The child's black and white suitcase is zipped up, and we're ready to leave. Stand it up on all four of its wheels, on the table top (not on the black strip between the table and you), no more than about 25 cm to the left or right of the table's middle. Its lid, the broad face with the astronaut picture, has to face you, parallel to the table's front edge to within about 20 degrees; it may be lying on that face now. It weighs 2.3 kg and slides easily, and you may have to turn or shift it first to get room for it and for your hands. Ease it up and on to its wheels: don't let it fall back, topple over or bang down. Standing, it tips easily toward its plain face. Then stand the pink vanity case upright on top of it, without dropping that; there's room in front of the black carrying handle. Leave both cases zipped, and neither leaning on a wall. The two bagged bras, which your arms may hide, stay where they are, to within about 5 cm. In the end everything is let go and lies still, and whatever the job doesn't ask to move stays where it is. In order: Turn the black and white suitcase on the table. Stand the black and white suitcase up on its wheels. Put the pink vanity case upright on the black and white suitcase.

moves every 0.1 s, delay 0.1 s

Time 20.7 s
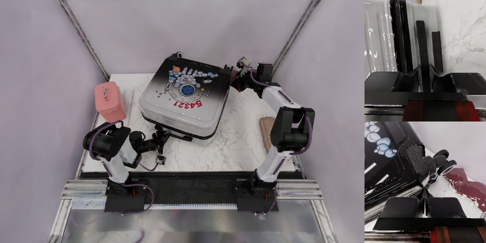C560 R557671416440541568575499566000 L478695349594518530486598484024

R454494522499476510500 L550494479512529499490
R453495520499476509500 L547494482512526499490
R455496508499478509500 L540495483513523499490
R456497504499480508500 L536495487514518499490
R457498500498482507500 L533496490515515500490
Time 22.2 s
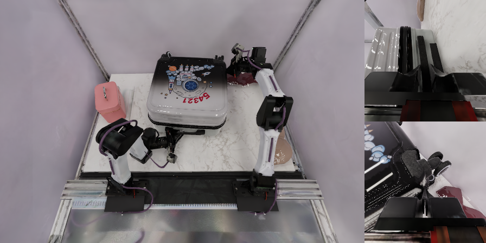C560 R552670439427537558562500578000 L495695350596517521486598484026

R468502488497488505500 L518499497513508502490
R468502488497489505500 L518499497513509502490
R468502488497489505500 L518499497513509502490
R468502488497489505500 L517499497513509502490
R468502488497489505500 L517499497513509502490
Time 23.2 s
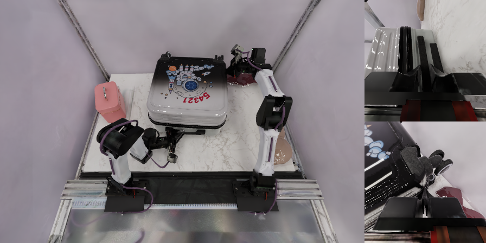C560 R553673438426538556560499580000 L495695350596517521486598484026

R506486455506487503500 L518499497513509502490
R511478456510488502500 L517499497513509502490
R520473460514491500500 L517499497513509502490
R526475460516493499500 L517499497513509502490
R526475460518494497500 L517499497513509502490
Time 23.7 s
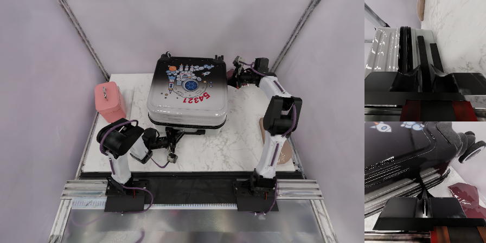C560 R553677420418536545549501587000 L495695350596517521486598484026

R523476461520495496500 L517499497513509502490
R518479460520495495500 L517499497513509502490
R512481459521495495500 L517499497513509502490
R510481459521495495500 L517499497513509502490
R510483460520495495500 L517499497513509502490
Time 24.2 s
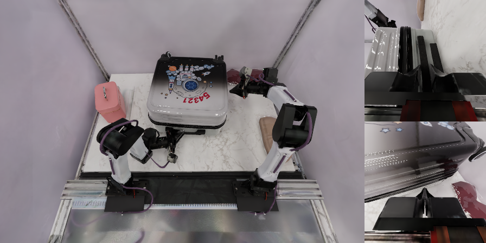C560 R556674400416532543541486590000 L495695350596517521486598484026

R509484460520495495500 L517499497513509502490
R508486460520496495500 L517499497513509502490
R507489458518496495500 L517499497513509502490
R506490458519496495500 L517499497513509502490
R506490459519495495500 L517499497513509502490
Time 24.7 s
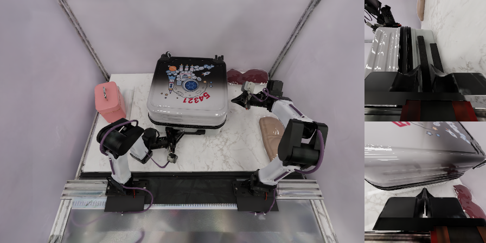C560 R556672385414529542534471589000 L495695350596517521486598484026

R505493459518495495500 L517499497513509502490
R502495458518494495514 L517499497513509502490
R499499455517494495506 L517499497513509502490
R497502455516494496506 L517499497513509502490
R494503455516494496500 L517499496513509502490
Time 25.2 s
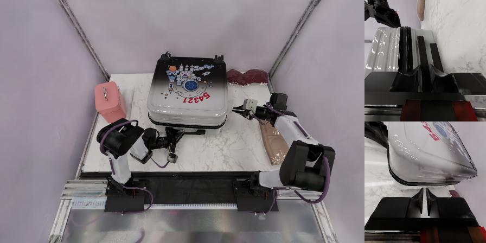C560 R554670368412525541524450583007 L495695350596517521486598484026

R492505456516494496505 L517499497513509502490
R491506459515494496505 L517499497513509502490
R487508460516493495509 L517499497513509502490
R483510462517492495507 L517499497513509502490
R485510470513494496505 L517499497513509502490
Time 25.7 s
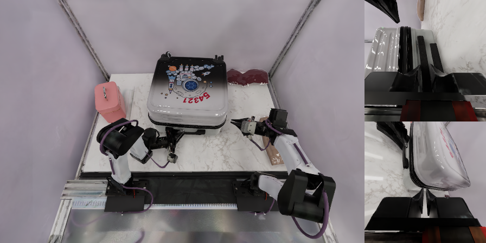C560 R550672352410523538514433572010 L495695350596517521486598484026

R480512476516493495507 L517499497513509502490
R478511484519493494507 L517499497513509502490
R472518486521492493514 L517499497513509502490
R470520491521494493509 L517499497513509502490
R481514501517499494507 L517499497513509502490
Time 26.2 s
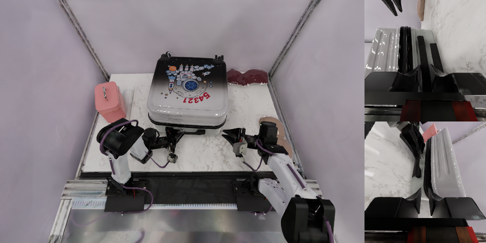C560 R538678339406520527499418558024 L495695350596517521486598484026

R481513507517502494509 L517499497513509502490
R480512512519503494509 L517499497513509502490
R481513511517503495507 L517499497513509502490
R478516514517503495507 L517499496513509502490
R478514519519504496507 L517499497513509502490
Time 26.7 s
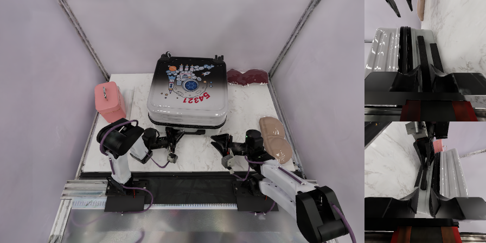C560 R526685334404521519488410541036 L495695350596517521486598484026

R478509519520504497505 L517499497513509502490
R479507521521503497506 L517499497513509502490
R482500526523505499505 L517499496513509502490
R482493527524504500500 L517499497513509502490
R483493526521504500500 L517499497513509502490
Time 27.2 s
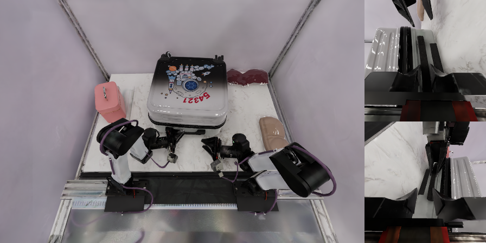C560 R516697334405526515479407531046 L495695350596517521486598484026

R488487526520505502500 L517499497513509502490
R490486526518505502500 L517499497513509502490
R493491523514505501500 L517499497513509502490
R493493521512505501500 L517499497513509502490
R494494520511504501500 L517499497513509502490
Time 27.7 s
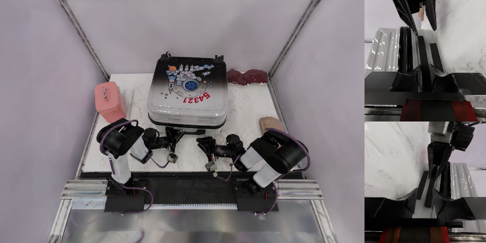C560 R510697336404525516478404518046 L495695350596517521486598484026

R495497518510504500500 L517499497513509502490
R495497518509504500500 L517499497513509502490
R496496517509504500500 L517499496513509502490
R498496517507505500500 L517499497513509502490
R501495516506506500500 L517499497513509502490
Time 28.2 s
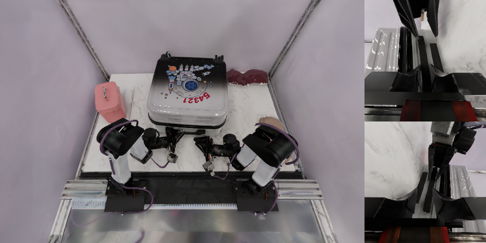C560 R507698338404524516478403512046 L495695350596517521486598484026

R502495515505506500500 L517499497513509502490
R502495514505505500500 L517499497513509502490
R502495514505505501500 L517499497513509502490
R502496513504505501500 L517499497513509502490
R503498509502504500500 L517499497513509502490
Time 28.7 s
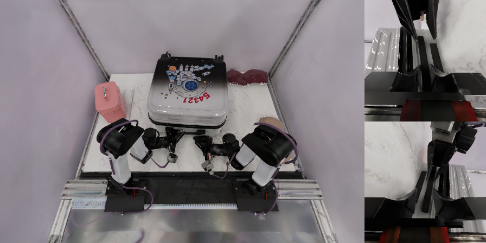C560 R506698340404523518478403509046 L495695350596517521486598484026

R503499506 L517499497513509502490
R502498503 L517499497513509502490
R501498502 L517499497513509502490
L517499497513509502490
L517499497513509502490
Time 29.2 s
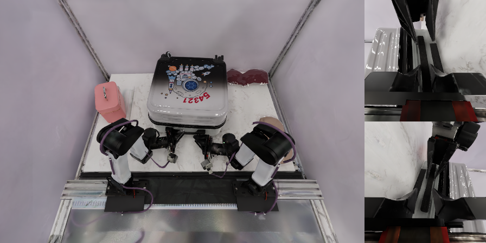C560 R507697341405523521478403508046 L495695350596517521486598484026

L517499497513509502490
L517499497513509502490
L517499497513509502490
R500502499 L517499497513509502490
L517499497513509502490
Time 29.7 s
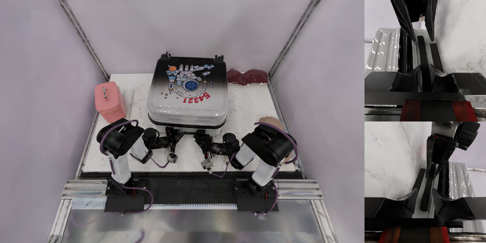C560 R507697341405523522478403509046 L495695350596517521486598484026

L517499497513509502490
L517499497513509502490
R500500505501499501500 L514498497511507502517
R500499511 L510498497509506502517
R500499510 L511498497509506502516
R499502508500498501500 L505494501508503500500
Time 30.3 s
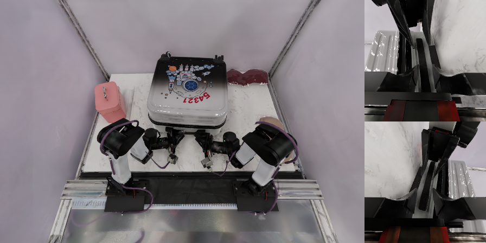C560 R507695346405521524480402506046 L496696348597519517484597483042

R499507504499497500500 L502491505508501499500
R499508505499497500500 L500491505507501499500
R499507503 L501491504507501499500
R498505502500497501500 L501491504507501499500
R498504502500497501500 L501491504508501499500
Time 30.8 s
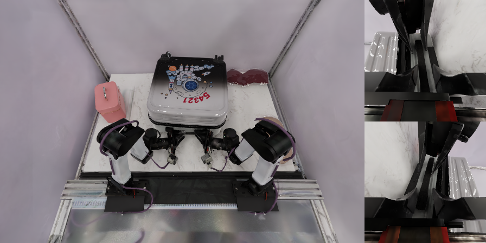C560 R508696348405520523481402506046 L496696348597519517484597482042

R498503505500497501500 L501491504509501500500
R498500507501497501500 L501491505509501500500
R498501503 L501491505509501500500
R499504501500498500460 L501492505509501499500
R500506501499500500460 L501493505509501499500
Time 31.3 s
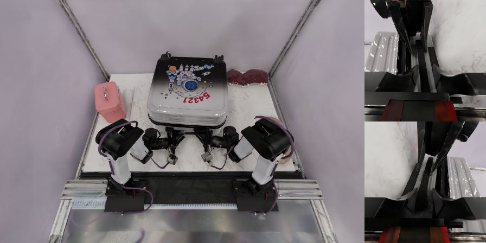C560 R507695350404519521482402506041 L496696348597519517484597482042

R499501501501500501465 L502493504507500499500
R499498501503500501470 L502494504506500499500
R499498501503500501470 L502496503504500499500
R499498501503500501470 L502498503
R499498501503500501490 L502499502
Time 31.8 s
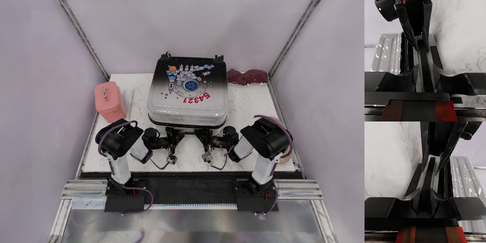C560 R507697350404520521482402508031 L496694348597517517485598489042

R499498501503500500490 L501501502
R499499501
R499499501
R499499501 L500502500
R499499501
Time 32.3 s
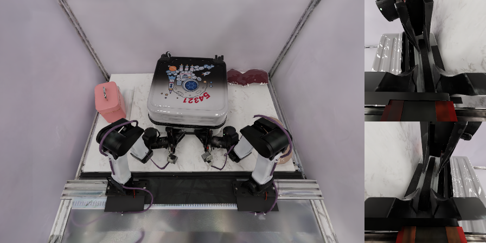C560 R507697350404520521482402508031 L496694349597516517485598490042

R499499501
hold
R499499501 L499502502500502500500
R499498501 L498504503501505499500
R499499501 L498505505502507499500
R499499501 L497505504503509498500
L498502502505511497500
L498501501505512497500
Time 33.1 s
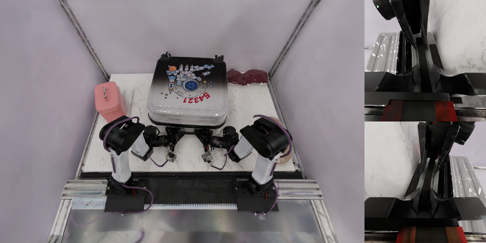C560 R507697350404520521482402508031 L496696351598516513485599491042

L498500501504509498460
L498499501503505499460
L500500500500500500500
L500500500500500500504
hold
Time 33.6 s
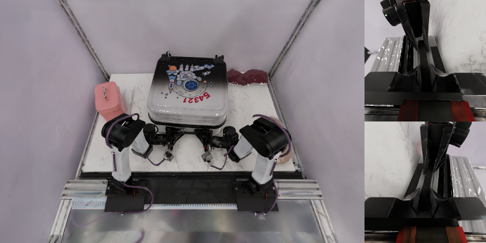C560 R507697351404519521482402508030 L496695350599512505488599496028

hold
hold
hold
hold
L500501500500500500470
L500501500500500500470
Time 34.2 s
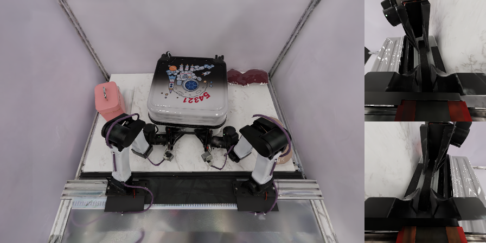C560 R507697351404519521482402508030 L496695350599512505489599496029

L500500500500500500473
L500500500500500500473
L500500500500500500473
R500489498499499501490 L500490498498500500490
R500479496497499502490 L500480495496500500490
R500467492495499503490 L500469492494499499490
R500458488493498505490 L500459489492499499490
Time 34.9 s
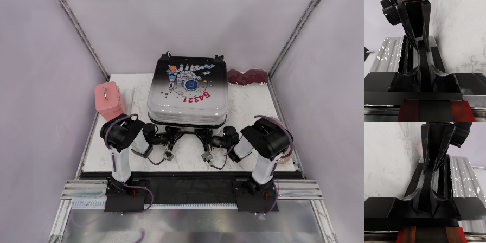C560 R508694351404519522482402508031 L496692351599512505489599492028

R500456484490498506490 L499457485492499499490
R500457481488497506490 L499458481492499499490
R499458478487497506490 L498460479493499499490
R498459478486497506490 L498460478493500498490
R498458479485497507490 L498459479494500498490
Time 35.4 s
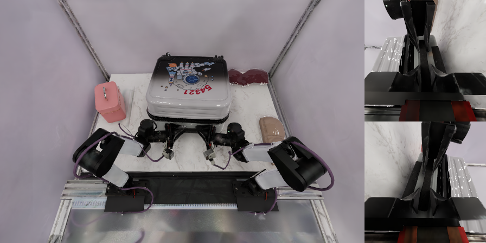C560 R509680347404517522486402512029 L497678347599511506490598481027

R497457480485497507490 L498458479494500498490
R498455480485497507490 L499456480495500497490
R498452481486498507490 L500454481495500497490
R499451480486498508490 L501452482495500497490
R499450479486499508490 L502451481494500497490
